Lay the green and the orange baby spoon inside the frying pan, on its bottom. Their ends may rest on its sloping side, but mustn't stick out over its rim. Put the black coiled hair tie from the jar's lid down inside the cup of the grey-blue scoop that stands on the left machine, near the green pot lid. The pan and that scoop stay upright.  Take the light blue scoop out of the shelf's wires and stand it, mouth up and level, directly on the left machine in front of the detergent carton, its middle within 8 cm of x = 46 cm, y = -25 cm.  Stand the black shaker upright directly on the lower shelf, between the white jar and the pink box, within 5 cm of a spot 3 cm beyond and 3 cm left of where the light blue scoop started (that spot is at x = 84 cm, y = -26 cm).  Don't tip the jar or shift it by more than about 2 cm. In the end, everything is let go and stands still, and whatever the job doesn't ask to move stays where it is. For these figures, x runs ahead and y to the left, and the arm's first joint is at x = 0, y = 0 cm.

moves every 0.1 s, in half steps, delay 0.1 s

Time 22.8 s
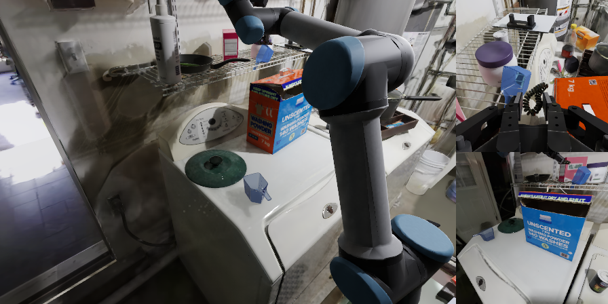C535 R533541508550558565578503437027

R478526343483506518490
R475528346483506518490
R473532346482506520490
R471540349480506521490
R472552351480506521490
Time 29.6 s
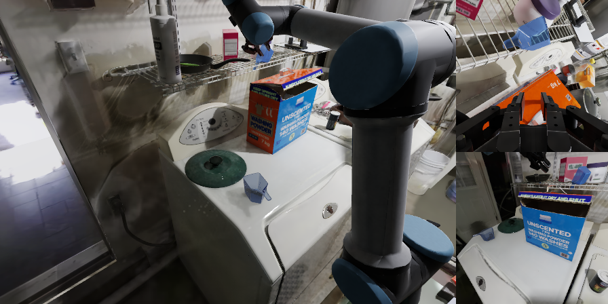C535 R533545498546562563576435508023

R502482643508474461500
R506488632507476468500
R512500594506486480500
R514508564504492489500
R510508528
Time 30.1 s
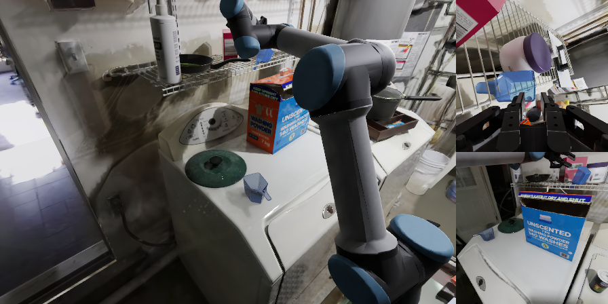C535 R535542526547546575555418515023

R505504513
hold
hold
hold
hold
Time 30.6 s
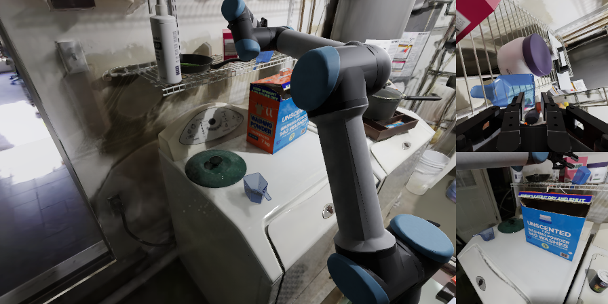C535 R536543528547545576554417515023

R507506515502504498500
R514514528503508495500
R520518537503508495500
R522520536502506498500
R519516531
R516516527
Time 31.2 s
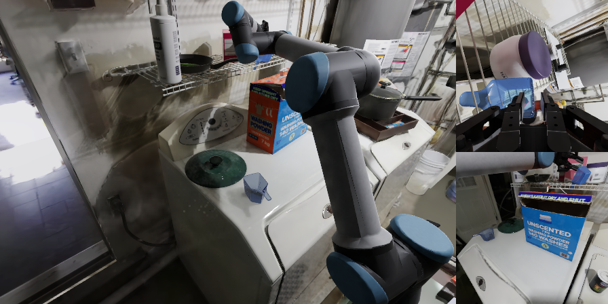C535 R539546534552543574553416512023

R510510516
R508506510
R503502503500500500477
R503502503500500500477
R500502502500500500478
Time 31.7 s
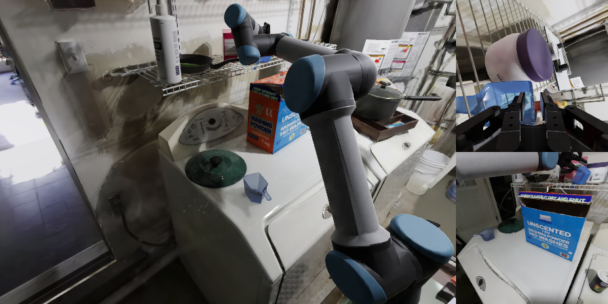C535 R541547537552543574553416512014

R500502502500500500494
hold
hold
R512480497
R523456493
R536428486
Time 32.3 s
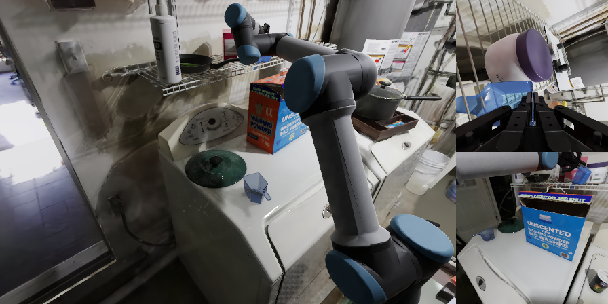C535 R542546537552543574553416512003

R544414484
R551422471495498505498
R556434457490498510498
R571464421479494525498
R584482396471492535498
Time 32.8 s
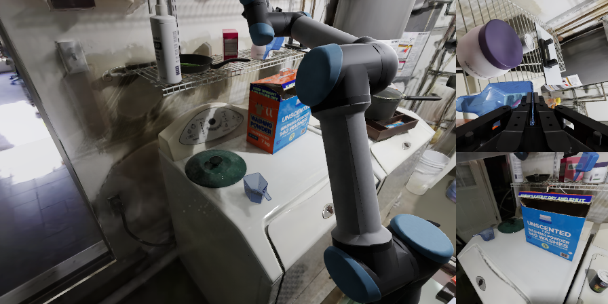C535 R552533531549549572556419517002

R593502373462488543498
R592508369460488543498
R592520369461488539498
R594526369463488537498
R591538374466488532498
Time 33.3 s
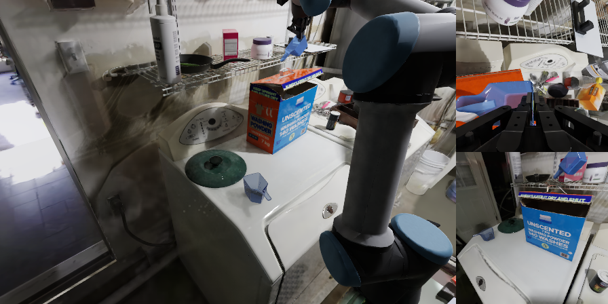C535 R570534507525577558574446540002

R590546376468488530498
R578570387473490528498
R571586394478492529498
R552616417488498529498
R537630435494504530498
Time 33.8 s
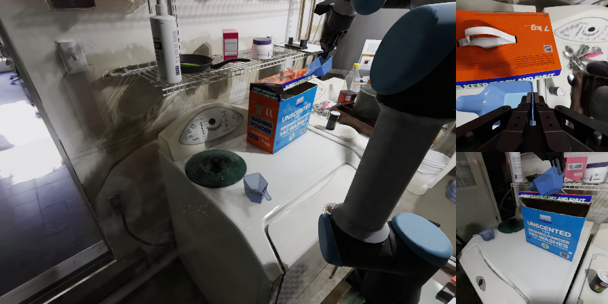C535 R589548481500592538579476557002

R517646455500512531498
R509646465502514530498
R503650475502516530498
R501650477502518530498
R502652479502520530498
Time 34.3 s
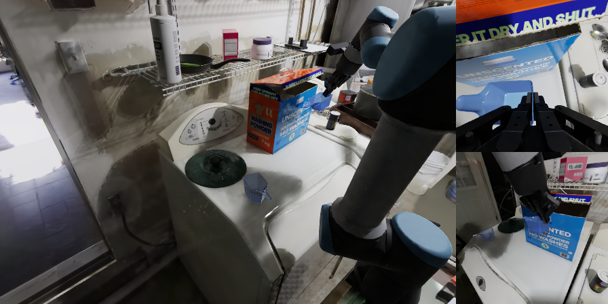C535 R594584470479590538587499550002

R500652480504520528498
R500644482503516524498
R499634484503514522498
R500598490501508514498
R501572494500504508498
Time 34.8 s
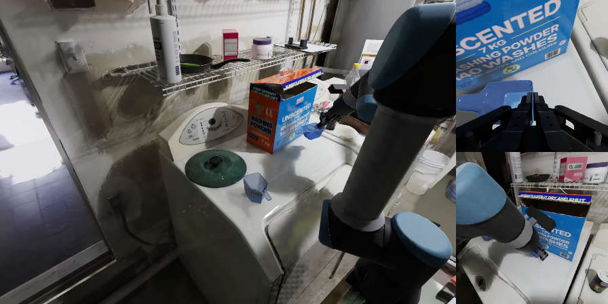C535 R594617467467584543591516538002

R500532498
R500516498
hold
hold
R500526498485498495498
R499550496469496488498
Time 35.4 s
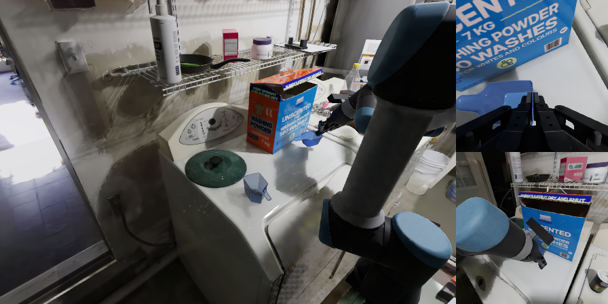C535 R595623466466584543591518537002

R499558496469496488498
R500548498480498494498
R500528500494500499498
R498516502
R498504500500500500516
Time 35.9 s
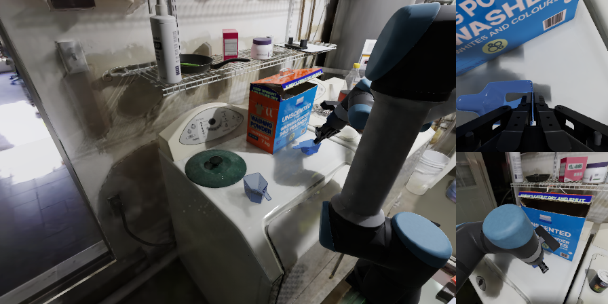C535 R595633466470591528591519536002

R498504498500500500516
R498502498500500500516
hold
hold
hold
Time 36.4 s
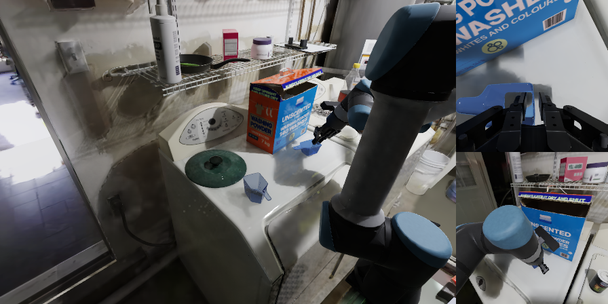C535 R595634466470591529591519536018

R505482495
R512464487
R522444487
R527438490
R545442521507498496514
R560448548511498496514
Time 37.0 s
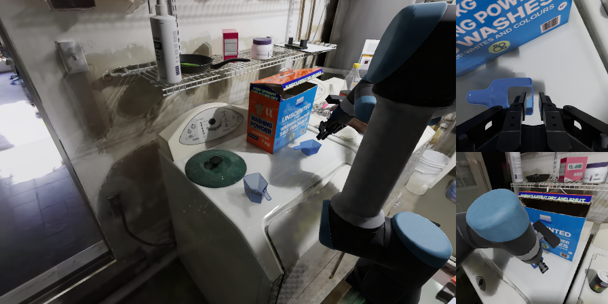C535 R597626464470591528591519536018

R582460587519496494539
R592466603521496493527
R599476616523496493535
R597478618523496491522
R592482611521498493510
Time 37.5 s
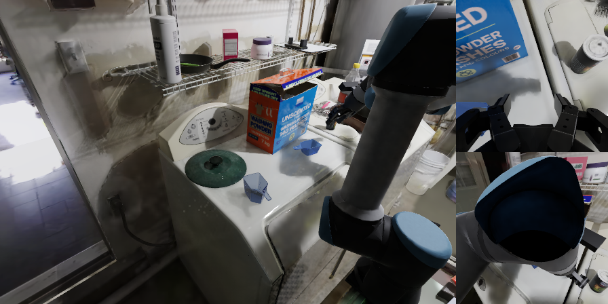C535 R617617484473588540591509540063

R583482601519496494500
R561486573514498497500
R544490552509498496500
R522496524
R511498512
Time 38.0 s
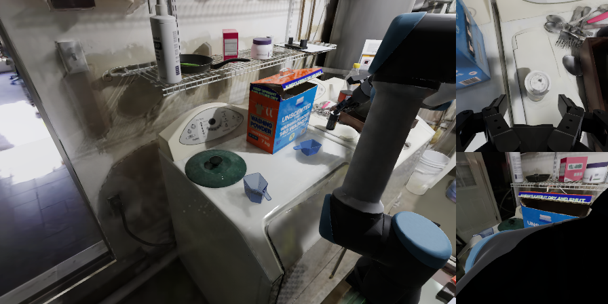C535 R631614502476583550590501543068

R502498502
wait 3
R498516511
R494532520502500502500
R488548529
R486550530
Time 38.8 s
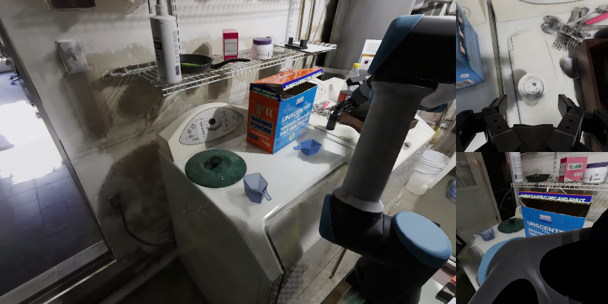C535 R631618505476583551590500543068

R485546526
R486538521
R491522514
R494514510
R497504503500500500460
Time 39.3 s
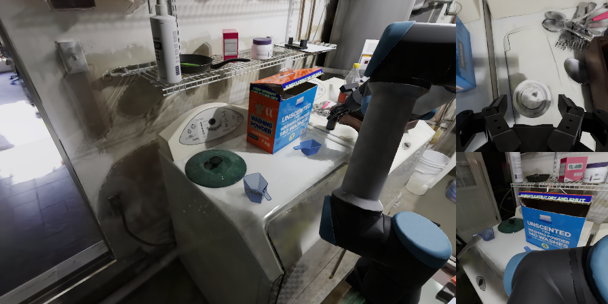C535 R629626509476583551590500543068

R496504501500500500460
R496502501500500500460
R496502501500500500460
R496502499498500500460
R498502498498500500460
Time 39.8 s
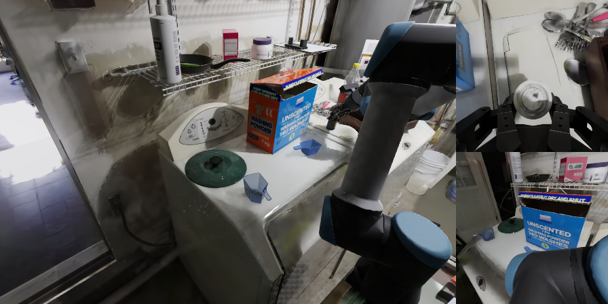C535 R629626510476582551591500543040

R498502498498500500460
hold
hold
R498478498
R498452498
R487410488501500494490
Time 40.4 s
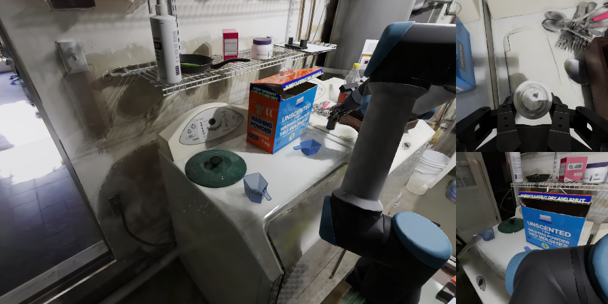C535 R629624510476583550591501542040

R477384478501502487490
R460362466501504477490
R452356459500506473490
R449350454498504470490
R451350453494502473490
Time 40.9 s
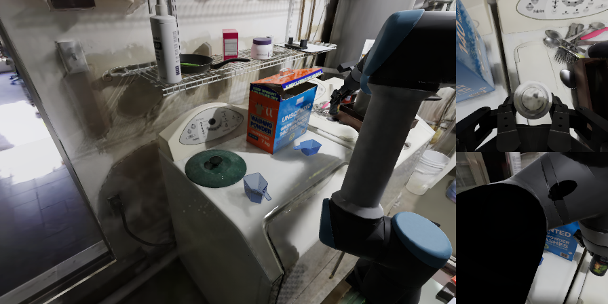C535 R622599503488586550591489540040

R452348459489500478490
R451348462486498481490
R447346471484498483490
R442348476484498483490
R427356493485500489490
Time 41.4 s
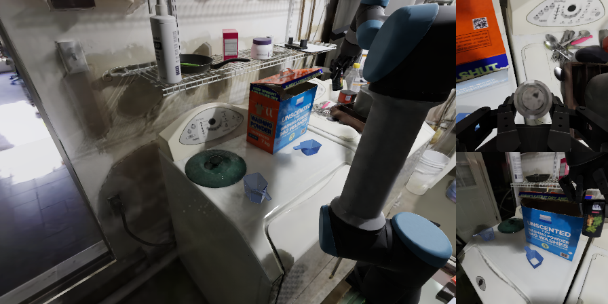C535 R612570496502591542588479543040

R415368504486498491490
R394400529494498499490
R378424543499498504490
R366462560505498515490
R361480567508496519490
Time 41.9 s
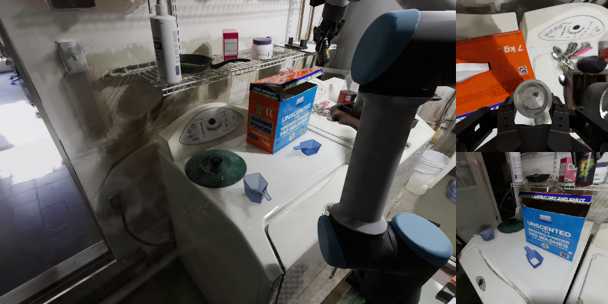C535 R591544498506594534587478545039

R360496573511496522490
R360494573512496520490
R360492573511496520490
R360492571511496520490
R360492573511496522490
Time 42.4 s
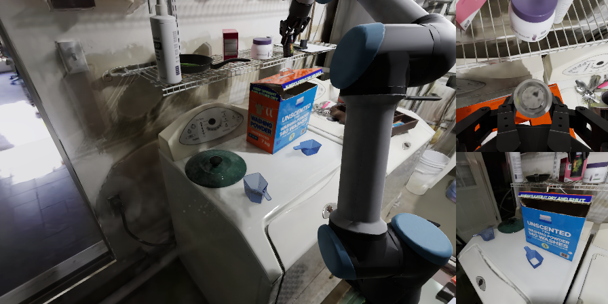C535 R557541516489590542588489547039

R360494573511496522490
R372502571511496520490
R383506564510496516490
R420518548506498511490
R448524534503500505490
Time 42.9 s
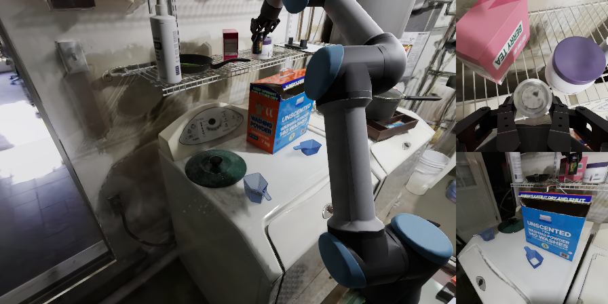C535 R528541531474584548587499549039

R481518516
R489506506
hold
hold
hold
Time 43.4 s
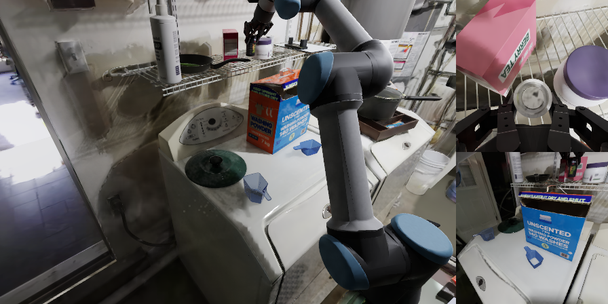C535 R524544535473583549587500549039

hold
R500514500
R500530500
R500536500
R500526498
R501514496
R501506496
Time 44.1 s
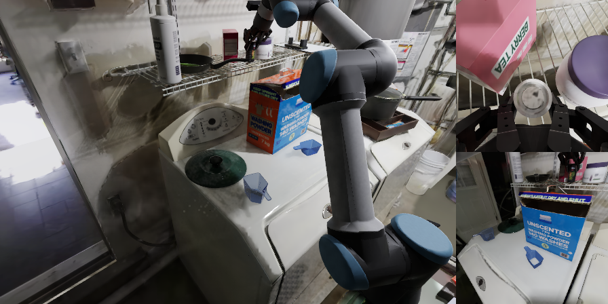C535 R524551535473583548587500549039

R501502496
R502504498
R501504496
R501504496
R502504498
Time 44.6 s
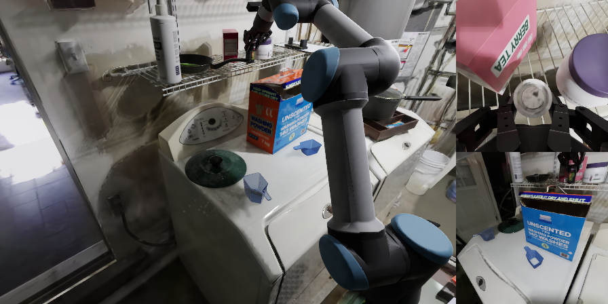C535 R524552535473583549587499549039

R502504498
R502504498
R502504498
R500504498
R500504498
R502504498498498500521
R502504498498498500521
R500504498498500500521
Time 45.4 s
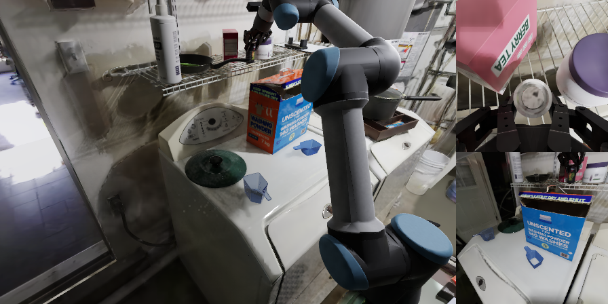C535 R524552535473583549587500549043

R500504498498500500514
hold
hold
hold
hold
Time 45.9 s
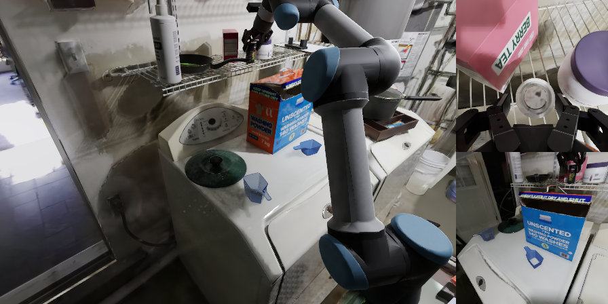C535 R524552534472583548587500549060

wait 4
R506480490
R512462479
R519440467
R522428460
R527412453502500500518
R529402447502500500518
